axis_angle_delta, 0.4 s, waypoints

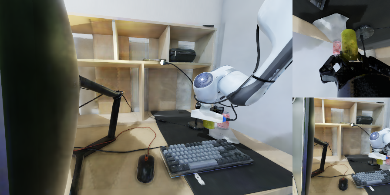R 657 -117 139, 50 -63 -60, 78 62 1, 61. Camera 126 382 338, 97 -16 -16, -16 -99 0

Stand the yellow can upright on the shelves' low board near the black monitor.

position: 0.8 15.5 0.5; rotation: -0.05 -0.02 1.00 15.0; gripper: 6.1
